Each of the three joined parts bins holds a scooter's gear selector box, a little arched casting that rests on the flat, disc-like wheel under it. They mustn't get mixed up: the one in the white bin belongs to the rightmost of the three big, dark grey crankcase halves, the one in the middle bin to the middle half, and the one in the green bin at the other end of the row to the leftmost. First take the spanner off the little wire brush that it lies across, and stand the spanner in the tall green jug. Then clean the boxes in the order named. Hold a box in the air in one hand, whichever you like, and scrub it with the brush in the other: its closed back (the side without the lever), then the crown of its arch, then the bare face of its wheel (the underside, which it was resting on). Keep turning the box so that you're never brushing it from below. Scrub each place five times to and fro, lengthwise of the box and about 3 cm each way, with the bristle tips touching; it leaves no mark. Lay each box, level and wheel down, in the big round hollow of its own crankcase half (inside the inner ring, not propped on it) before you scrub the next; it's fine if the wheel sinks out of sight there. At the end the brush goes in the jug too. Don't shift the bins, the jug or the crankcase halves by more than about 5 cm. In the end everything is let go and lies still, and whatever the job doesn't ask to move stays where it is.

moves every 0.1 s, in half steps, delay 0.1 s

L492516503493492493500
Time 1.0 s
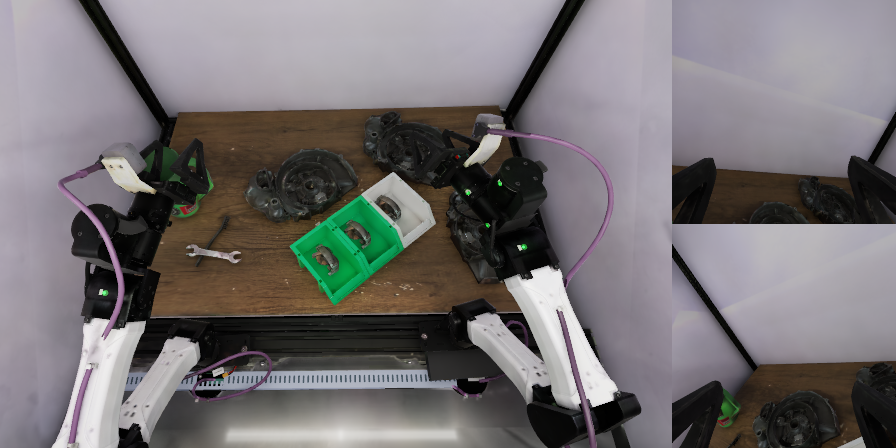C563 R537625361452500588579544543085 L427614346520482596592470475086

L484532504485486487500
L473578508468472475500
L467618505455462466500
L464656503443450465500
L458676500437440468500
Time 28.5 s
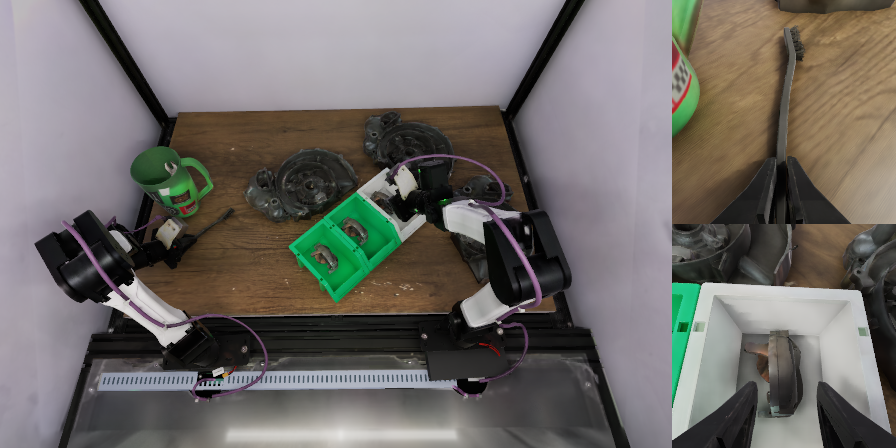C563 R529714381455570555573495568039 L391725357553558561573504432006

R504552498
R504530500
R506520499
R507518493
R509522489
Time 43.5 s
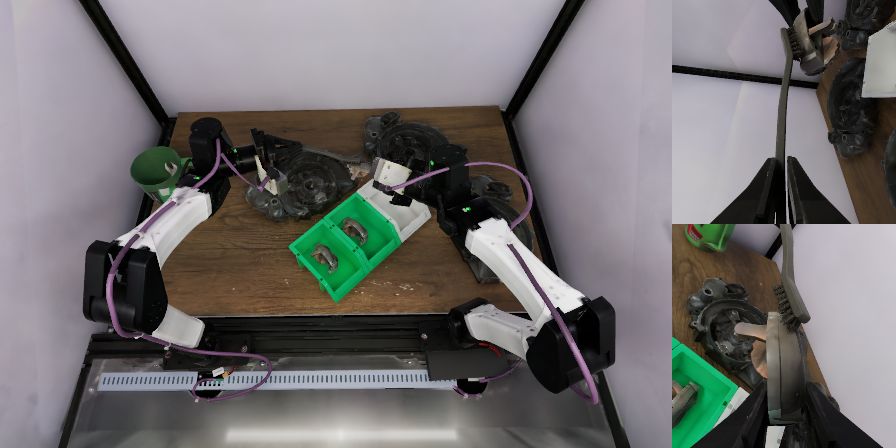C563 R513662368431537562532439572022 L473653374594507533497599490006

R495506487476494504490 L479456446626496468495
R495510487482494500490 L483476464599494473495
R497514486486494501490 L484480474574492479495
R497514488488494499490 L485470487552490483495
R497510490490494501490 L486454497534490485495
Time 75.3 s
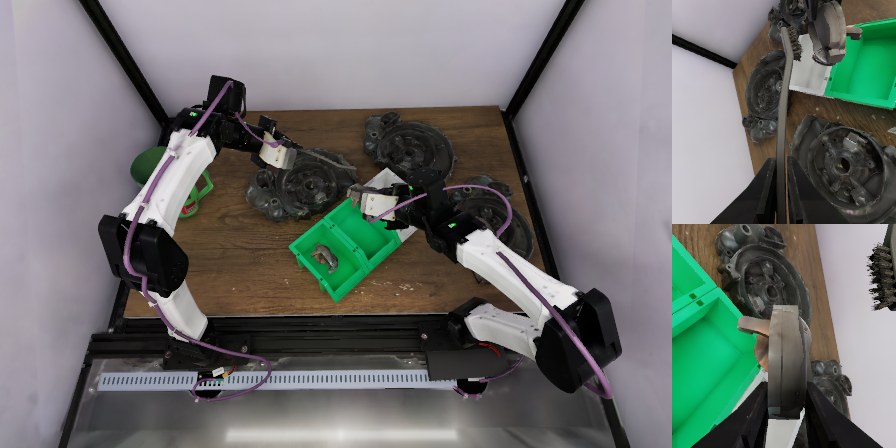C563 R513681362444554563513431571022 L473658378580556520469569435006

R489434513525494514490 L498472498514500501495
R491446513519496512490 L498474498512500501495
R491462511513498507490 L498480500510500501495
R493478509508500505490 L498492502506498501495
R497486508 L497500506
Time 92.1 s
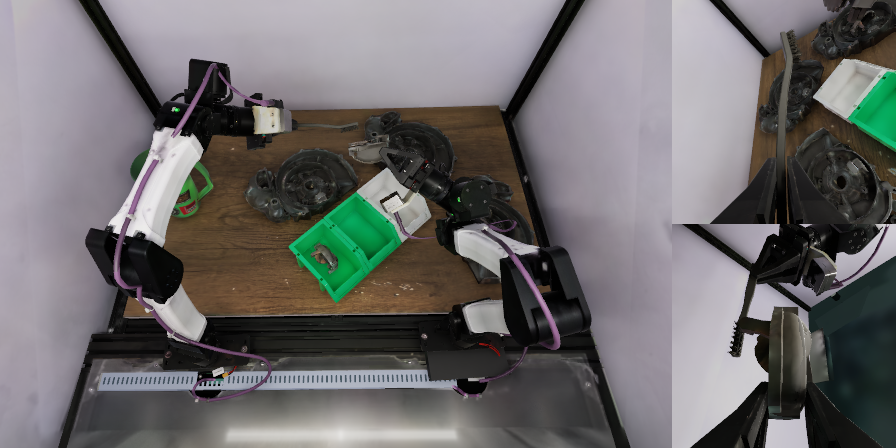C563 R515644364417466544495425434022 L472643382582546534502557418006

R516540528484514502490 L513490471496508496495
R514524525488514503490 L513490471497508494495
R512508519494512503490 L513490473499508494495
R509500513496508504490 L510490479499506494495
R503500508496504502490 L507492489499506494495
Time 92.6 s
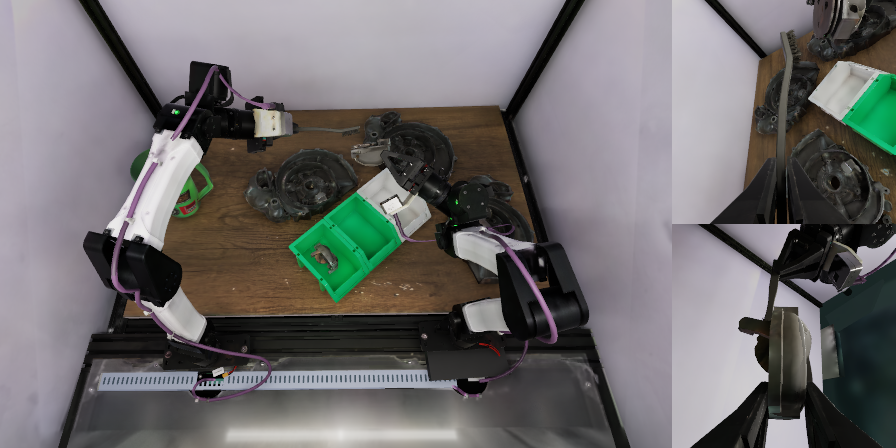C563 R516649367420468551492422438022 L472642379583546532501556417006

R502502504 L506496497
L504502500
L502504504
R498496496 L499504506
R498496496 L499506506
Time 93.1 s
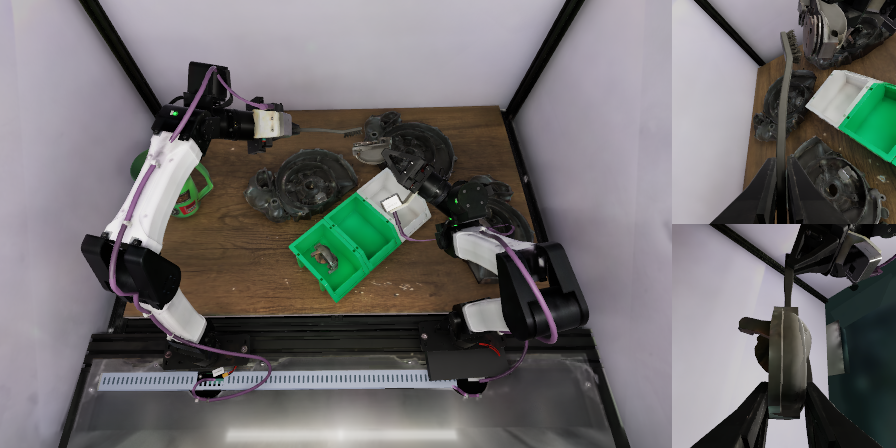C563 R517649368421470553491420440022 L473641378584544530500556417006

R498494496 L499506506
R498494496 L499506506
R498494496 L499506506
R498494496 L499506506
R496494496 L501506506
R496494496 L502510498500498498495
R496496496 L505514488500496496495
R496496496 L506518480502498496495
R498494496 L507498472507500495495
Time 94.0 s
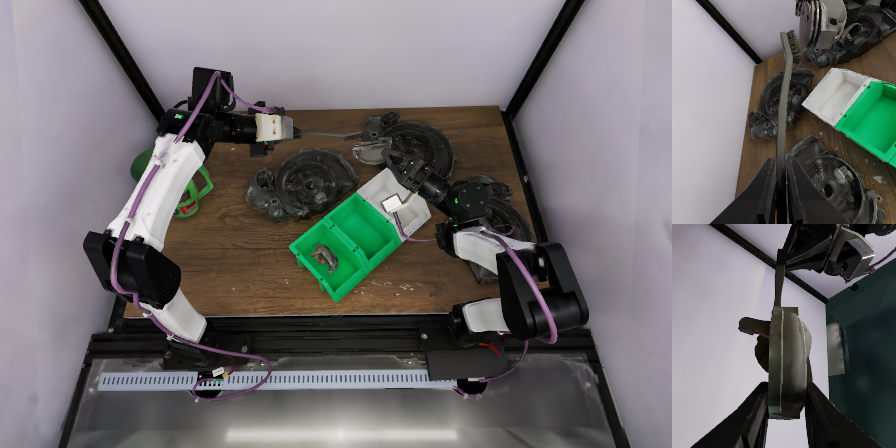C563 R517650368420470552491420440022 L474648378584546528501551414006

R498494496 L504476474514502495495
R500494498 L505476472512502497495
L524476480510506499495
L541476488506508499495
R502500504 L559472491506510499495
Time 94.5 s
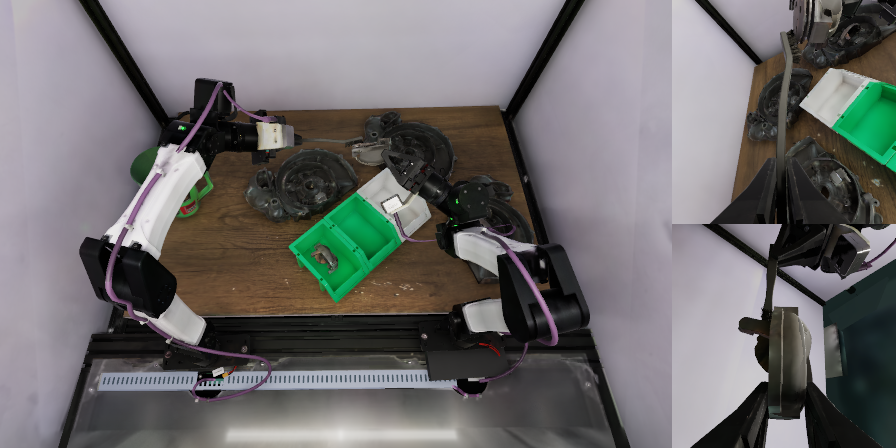C563 R516649367420470551491421439022 L475647376585543531502555417006

R502500504 L569474494504512498495
R502500504 L533486493502508500495
R502500504 L493496487500502500495
R502500504 L459502482498496502495
R502498504 L444506477498494502495
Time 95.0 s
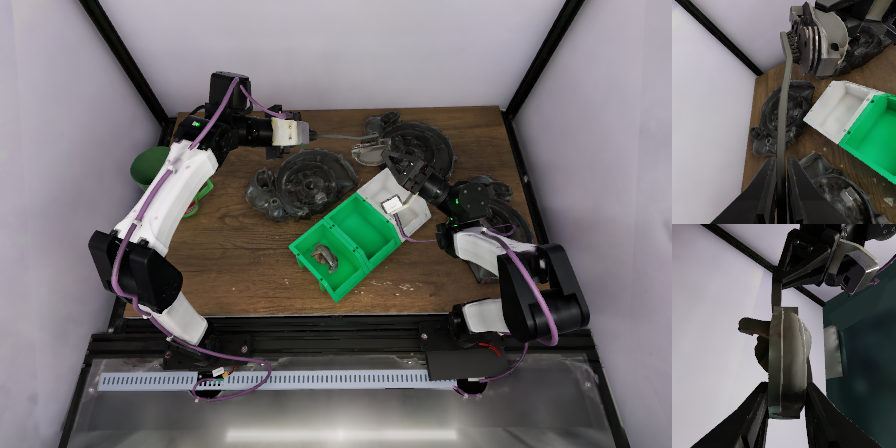C563 R516649366419470551492421439022 L481645377587541528500557418006

R502498504 L470500479498496502495
R502498504 L505488484500502502495
R502500504 L539480490502508500495
L557476495502512500495
L529486491502508500495
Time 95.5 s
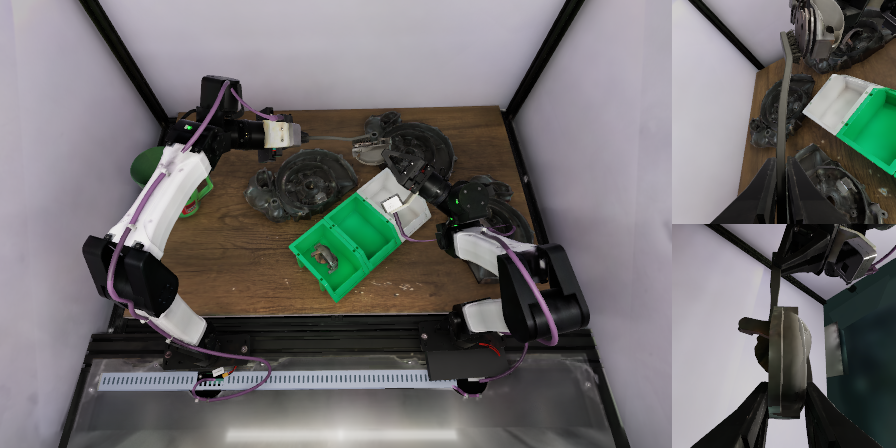C563 R517649367420469552491421440022 L480645377586541529500557418006

L491498485500502502495
L456506480498496502495
L442508473496494502495
R500496498 L470498477
R500494498 L508488483498504502495
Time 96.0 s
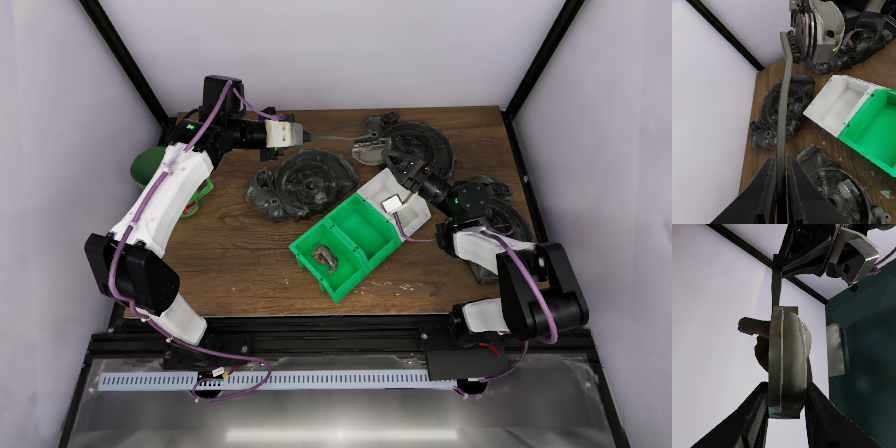C563 R517649368420470552491420440022 L476647377585542531502556417006

R500496498 L541480490502510502495
R500498498 L557478493502512500495
L527488490500508502495
R498498498 L487500485498500502495
R498498498 L458506480498496502495
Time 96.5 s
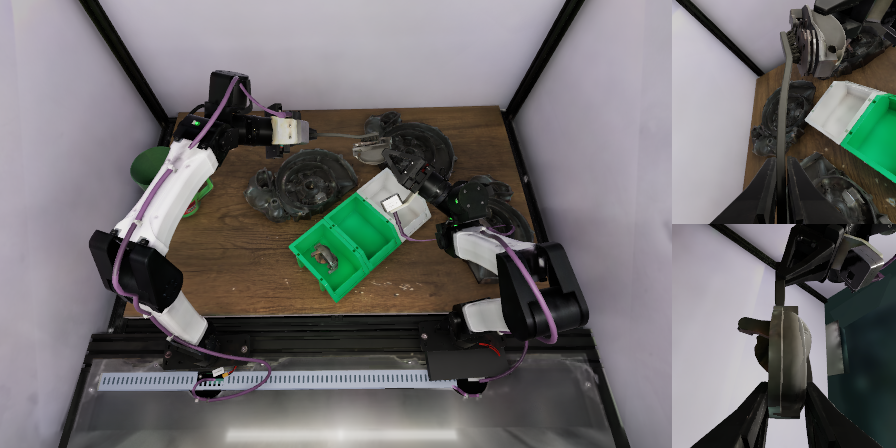C563 R517649368421469552491420440022 L482644377587541528499558418006

R498498498 L444510473496494502495
L470502479496496502495
L507490485498502502495
L541480492502508502495
L557476495504512500495
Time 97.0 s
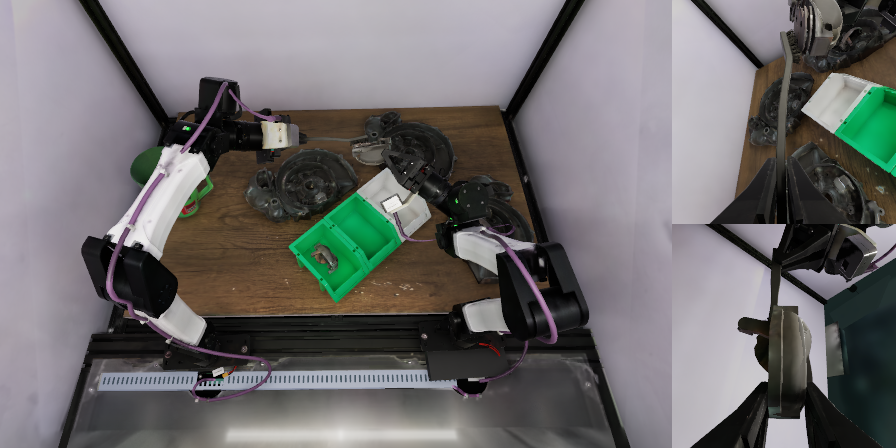C563 R517649367420470552491421440022 L478646376586542530501556417006

L527486492502508502495
L487500487500500502495
L458506480498496502495
L444508475496494502495
L470502479
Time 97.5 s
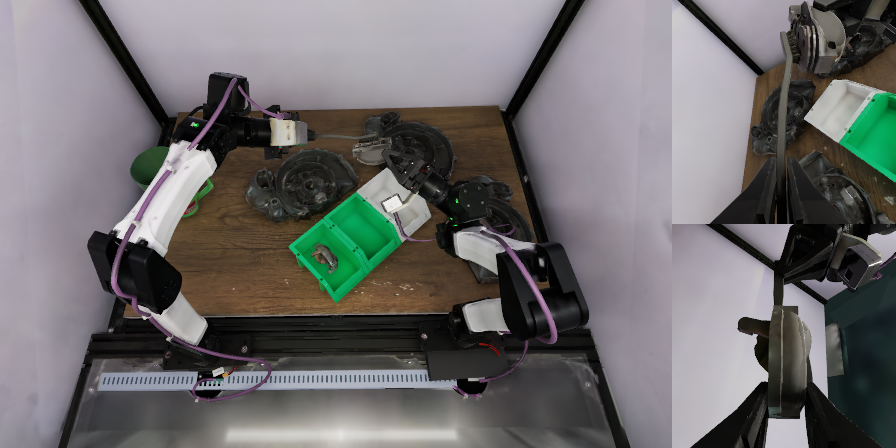C563 R517649367420470552491421440022 L480645377586541529500557418006

L505490484498502502495
L539482490502508502495
L557478495502512502495
L529486491502508502495
L489500485498502502495
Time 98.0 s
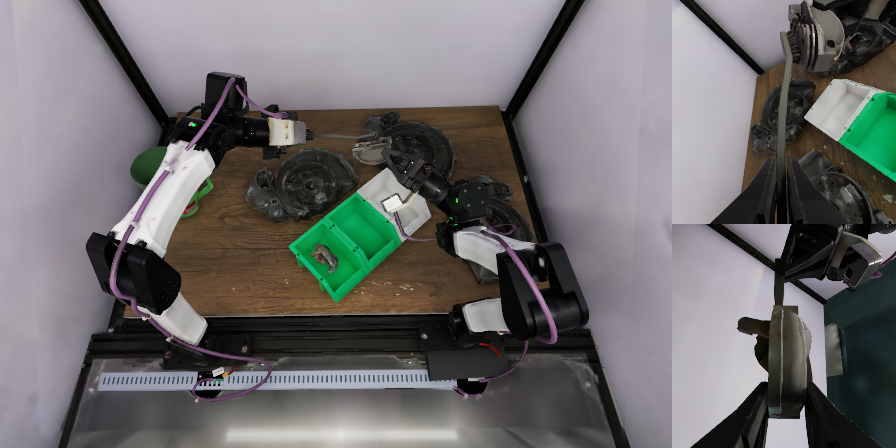C563 R517649368420469552491421440022 L482644377587541528499558418006

L456508478498496502495
L442510471498494502495
R500500498 L443494485
L456476502
R507508509485502507490 L462460523498498498495
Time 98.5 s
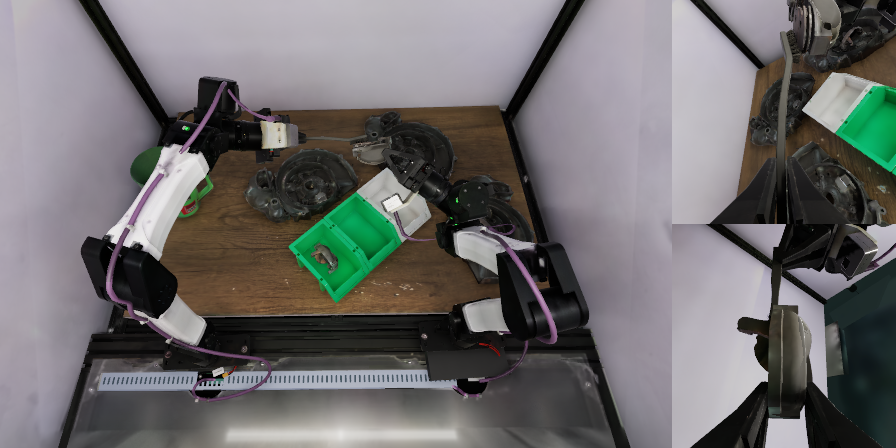C563 R517649368420469552491421440022 L475646377585542530502556417006

R514518521467502511490 L458450540494494495495
R528538549432506522490 L458464540496492496495
R538560572399508531490 L459480530496492498495
R551576597376516539490 L469494513502496502495
R556590608361522543490 L475492508508500505495
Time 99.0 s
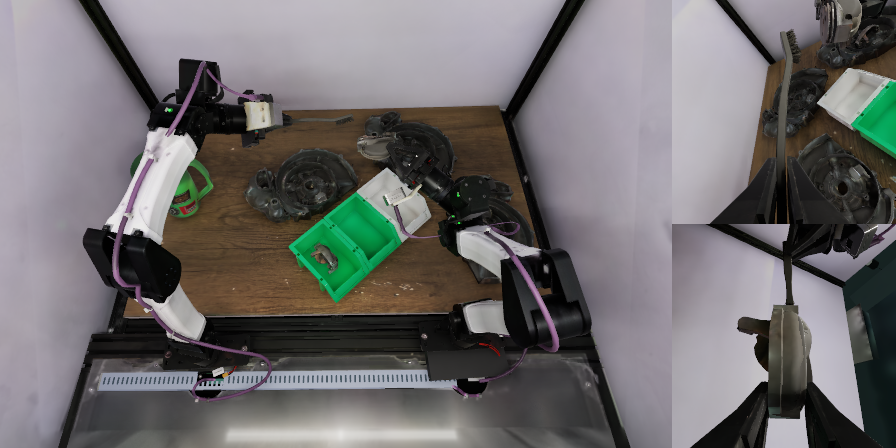C563 R520650373425476562498408461022 L468641384585541534507555417006

R556604608357528551490 L480494504513504507495
R555616600352532555490 L482498502515506509495
R556626594354536559490 L482504500517506512495
R556636592356542561490 L482506498519508514495
R556640584360550563490 L482512496519508514495
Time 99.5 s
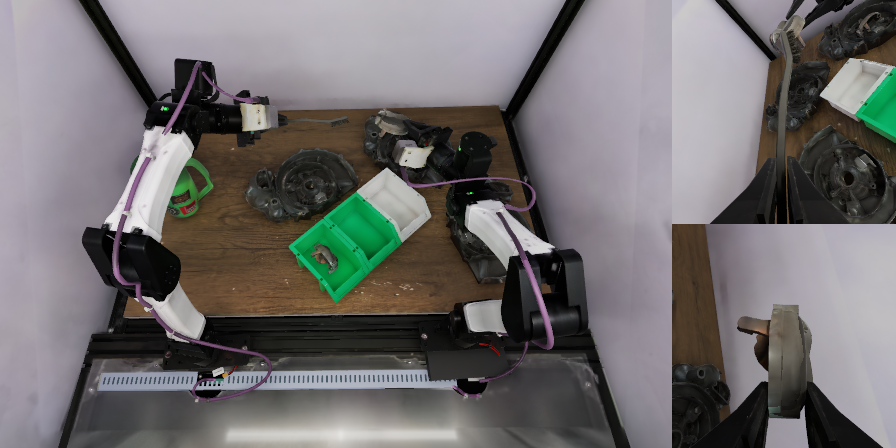C563 R533659397445515583530411536022 L466642385584542535502561421006

R555638573365556566490 L480518494519508516495
R554632563373564567490 L481526492518508518495
R555628557379572567490 L481528490520508520495
R548630547394572560490 L479526488522508520495
R543632538405572553490 L477522488524508520495
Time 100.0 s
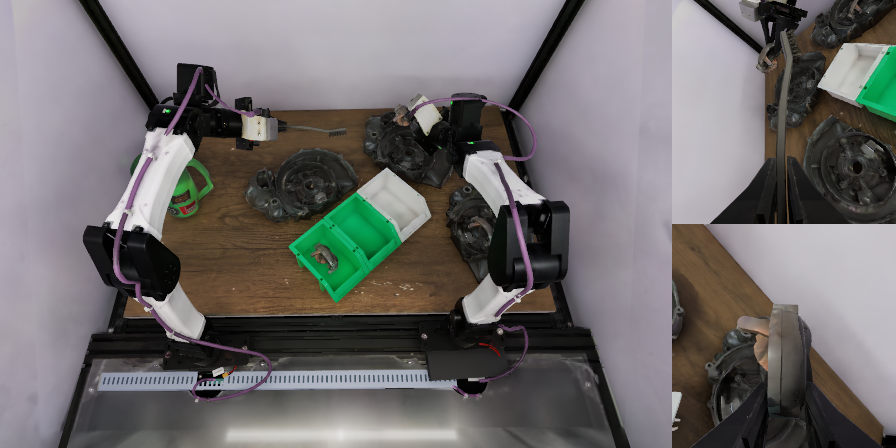C563 R546677417469556577574464556022 L465647384583545532492568427006

R529634517426554541490 L477516488526506521495
R514630503443538533490 L477508488526506521495
R501606488464518523490 L477498488525504516495
R491578487478504516490 L481490490521502514495
R487544489489498513490 L481488492515500509495
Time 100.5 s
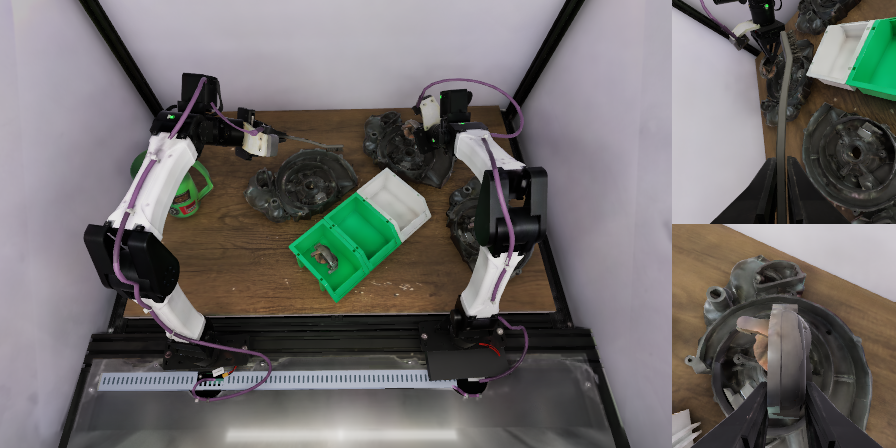C563 R552696421480574564591489541022 L464653383582548531483572433006

R485530489493494513490 L482486494513498509495
R485530489493494513490 L484484495511496507495
R483530486493494511490 L484484495509496507495
R483530486493492511490 L485484493508496505495
R483530486493492511490 L486484495508496505495
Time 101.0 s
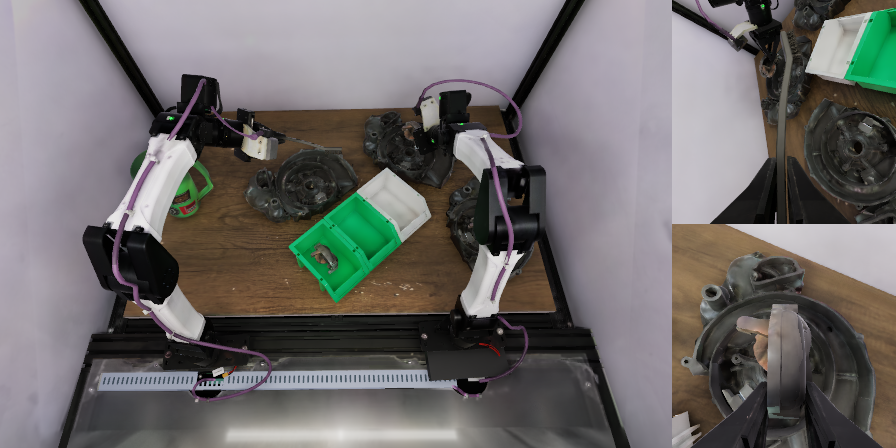C563 R552697421481574564591490539022 L463652382581549533481575436006

R483528486493492511490 L490490495
R485522491493492511490 L494500497
R486514495497494508490 L498510500
R490506497499496506490 L500512500
R494500497 L500510500
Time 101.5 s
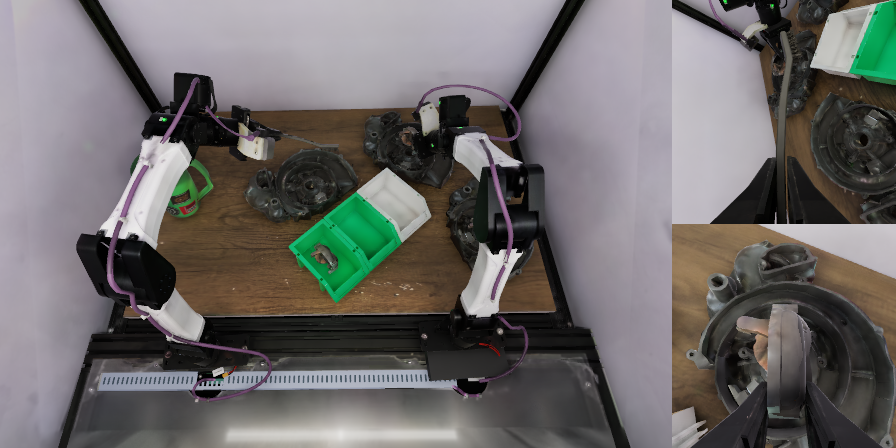C563 R550701420476576561591495542022 L462650382580549536480576439006

R496496500 L502506500
R498494502 L502504500
R500494500 L502504502
R502496500 L502504502
R502496500 L502504502
R502496500 L502504502
R502496500
R500496500
R500496500
R502496500
R502496500
R502496500
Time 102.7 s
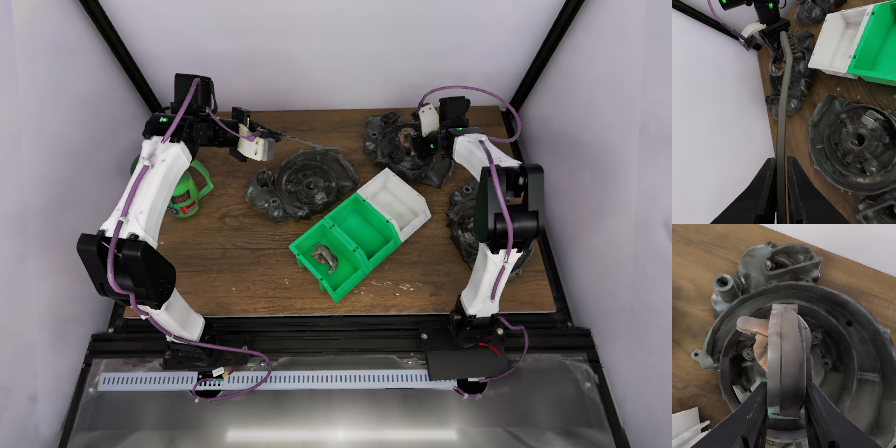C563 R550701420475575561590496542022 L462651382579550535480576438006

R500496500
R500496500
hold
R502512504
R501530506
R501558510
R501590512
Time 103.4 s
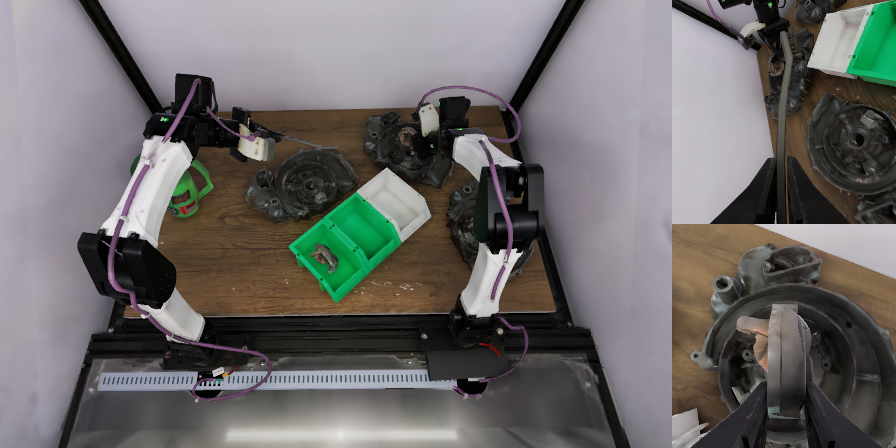C563 R550701420475574562590495542022 L462651382579550535480575437006

R501598510
R501594506
R502568504
R501542508
R501526510
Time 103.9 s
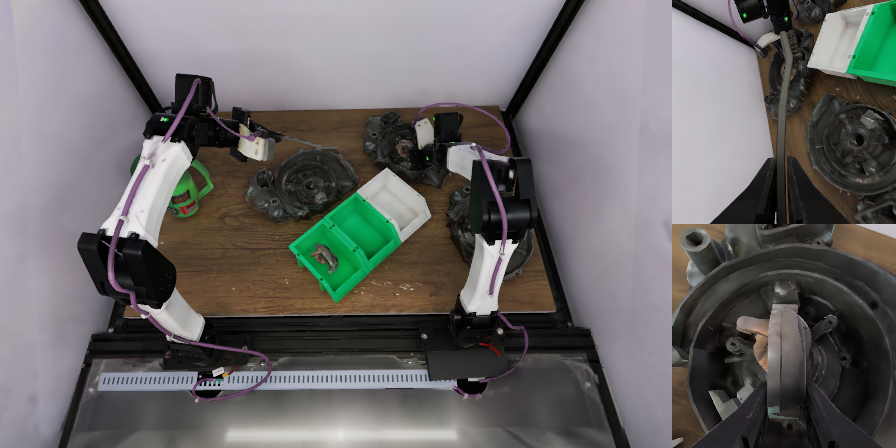C563 R550715420475576560590496542022 L462651382579550535480575437006

R501522508
R500526502498500500516
R500528498496500500516
R500530496494500499515
R501540486488500499500
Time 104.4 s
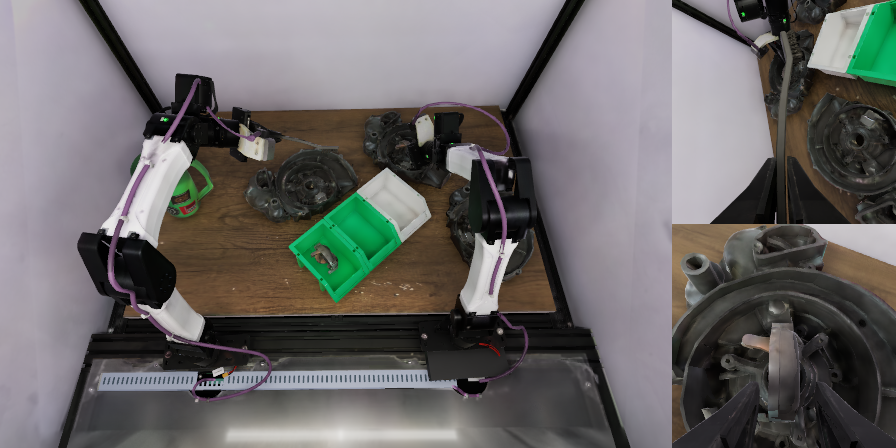C563 R550712423474571566590494542036 L462651382579550535480575437006

R502544480484500499500
R502544480484500499500
R502538480486500499500
R502526482488500499500
R501514488492500499500
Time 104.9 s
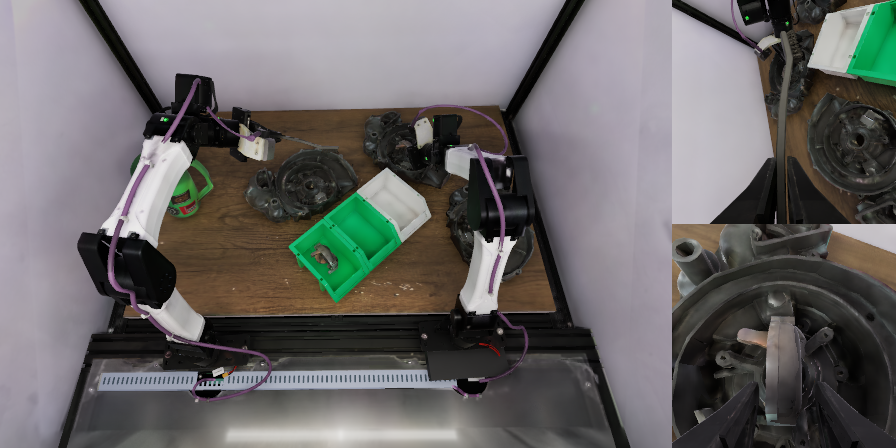C563 R550716422475574563590495542037 L462651382579550535480576438006

R501508492
R501504494
hold
hold
hold
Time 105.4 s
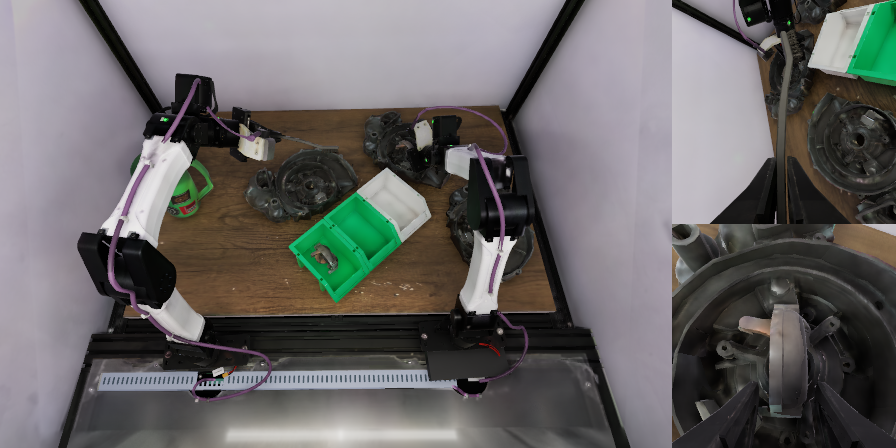C563 R550717421475575561590496542037 L462651382579550535480576438006

R500480500
R500462500
R500426498500502500500
R500386502
R472356473504508498500
R445344443504512498500
R417370400500512498500
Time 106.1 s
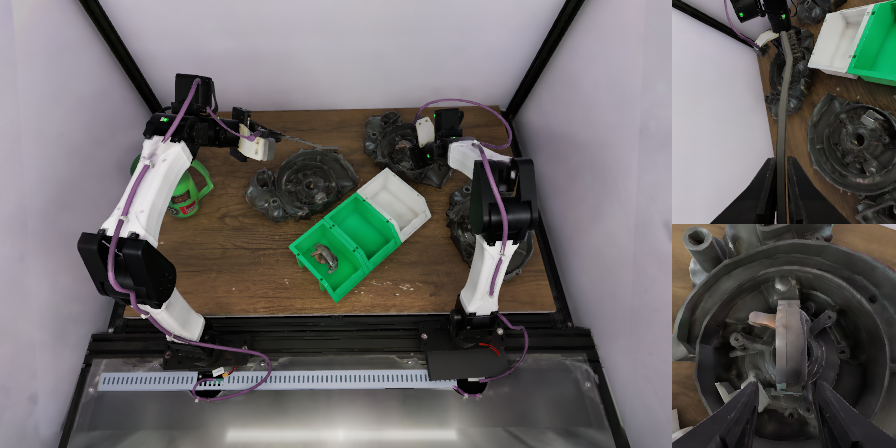C563 R549706417477578558592497540037 L462651382579550535480576438006

R394408370494508499500
R395458350488506497500
R406480349488506497500
R409486353494504497500
R409482359500502498500
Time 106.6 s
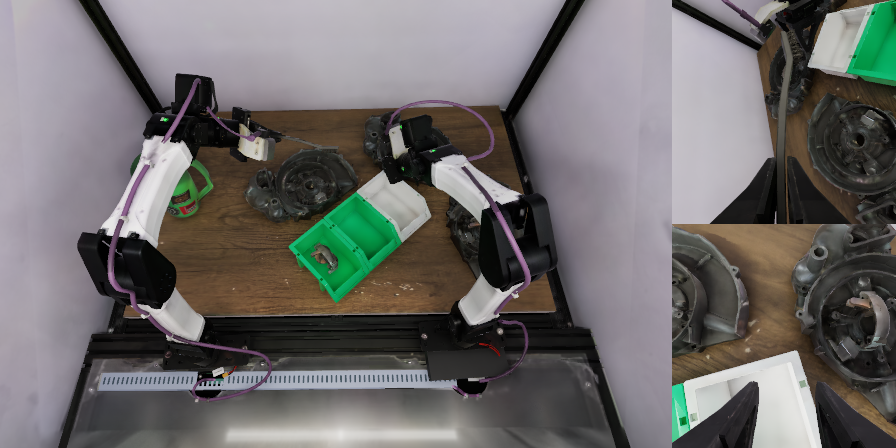C563 R527696393475580554590498544037 L462651382579550535480576438006

R408482363506498501500
R410484365508496503500
R412494367510492505500
R412496369513490507500
R411506375517488510500
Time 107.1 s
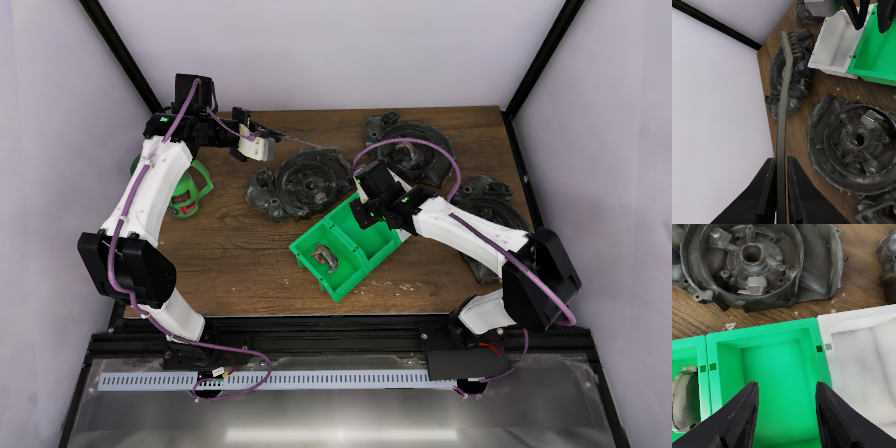C563 R506696362469581550584498555037 L462651382579550535480576438006

R410508385519488514500
R422514412521490516500
R434518436519494516500
R458518476517500516500
R474516502513506513500
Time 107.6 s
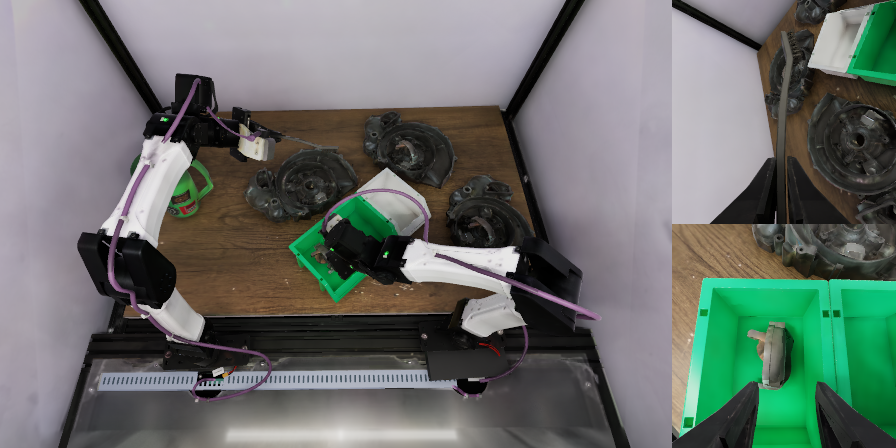C563 R490704337459578548573496568037 L462651382579550535480576438006

R486506517511508511500
R488492517509508511500
R489484515509506509500
R491486513507506507500
R495488512507506507500
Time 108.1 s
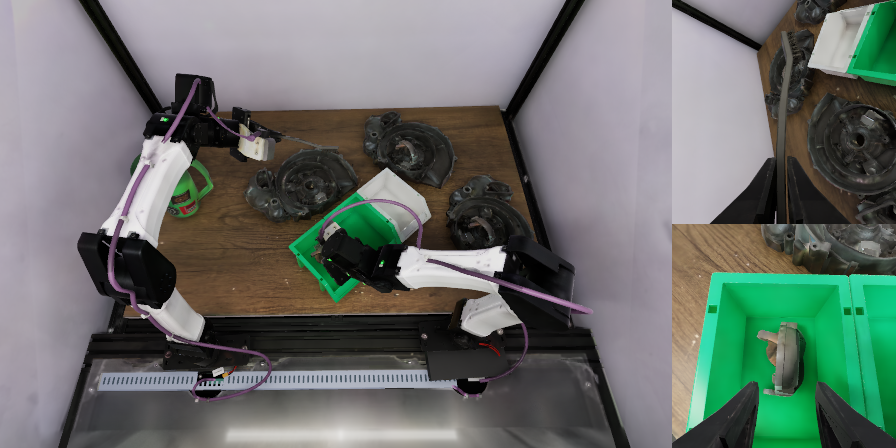C563 R489706337458576549574497567037 L462651382579550535480576438006

R495488512508506505500
R495490510506504505500
R497494508
R500496504
hold
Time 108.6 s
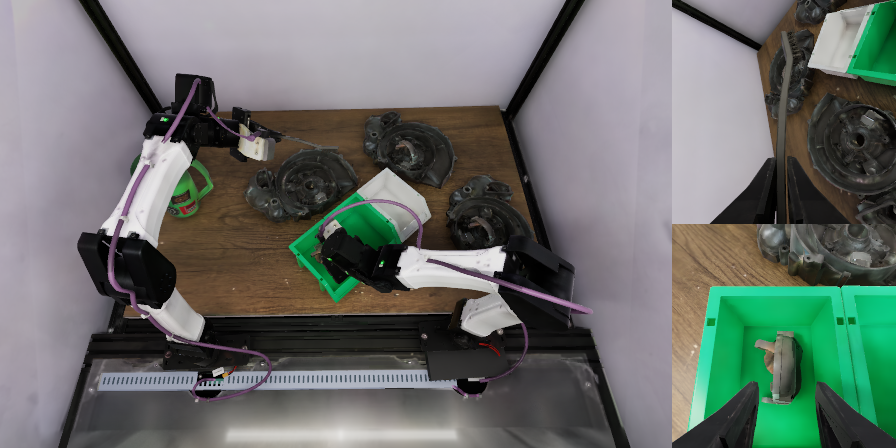C563 R488705339457574553575497566037 L462651382579550535480576438006

hold
hold
R500522500502500500500
R500542500
R500572500502500502500
R498586502
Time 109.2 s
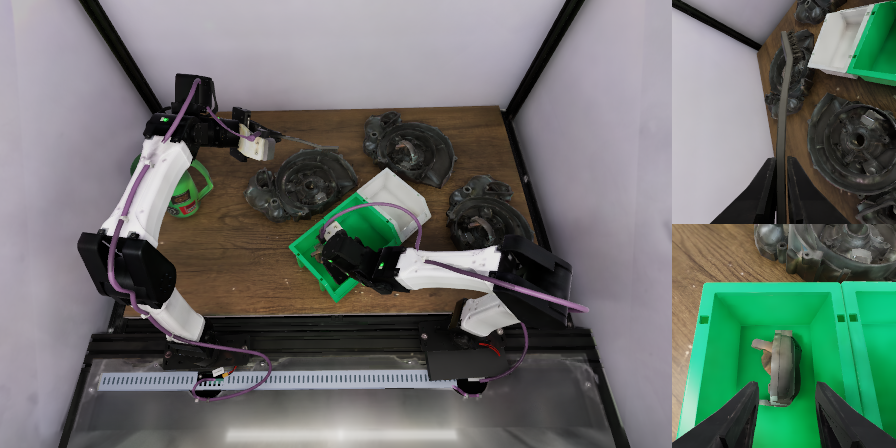C563 R489711339459574553576496565037 L462651382579550535480576438006

R492566503503500506500
R486540505505500511500
R479508508505500513500
R484498504503498510500
R490496503
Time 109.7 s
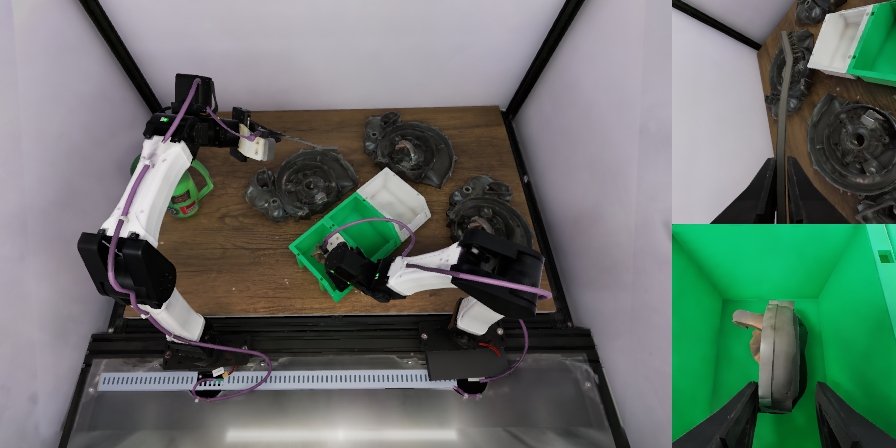C563 R489721339458573554576496565037 L462651382579550535480576438006

R494496499
hold
R498502496
hold
hold
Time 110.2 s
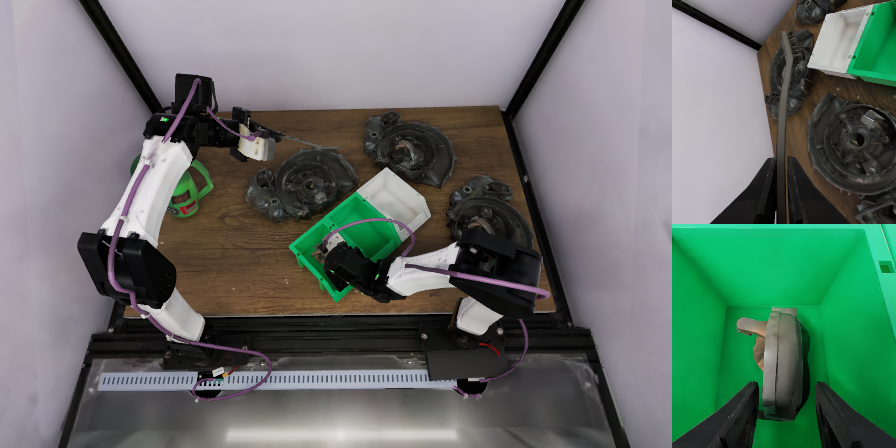C563 R489720339457572554576497565037 L462651382579550535480576438006

R498500498500498500464
R498500498500498498464
R500500498500498498480
R500500498500500498480
R500500500500500500479
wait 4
R500484500 L502500500
R500466500 L504498498
R500434498 L508498499500502502495
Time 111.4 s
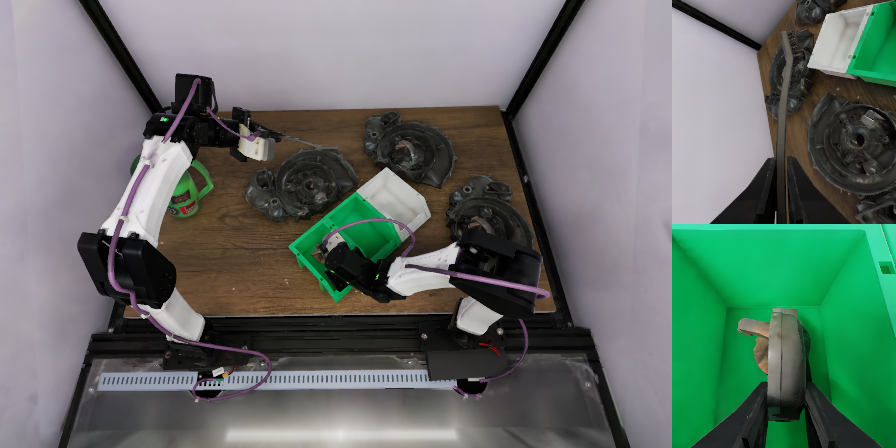C563 R489720339457572554576497565022 L462651382579550535480576438006

R498402500 L510496499498504502495
R489358505506492501490 L514496497
R481322514512486505490 L516494498498506504495
R495306536530464501490 L522488496499508506495
R519312552545444494490 L527484494499508508495
